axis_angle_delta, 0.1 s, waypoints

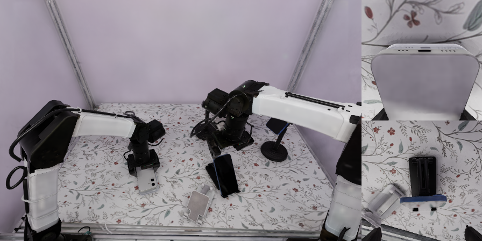R 251 -133 171, 10 3 -99, 36 -93 1, 93. L 265 167 27, -1 1 -100, 32 -95 -1, 71. Camera -174 4 668, 76 3 -64, 2 -100 -2

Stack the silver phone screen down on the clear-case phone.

right position: -0.3 -0.3 -0.1; rotation: -0.44 0.88 0.19 1.9; gripper: 9.4
left rotation: -0.72 0.68 -0.14 0.3; gripper: 5.5
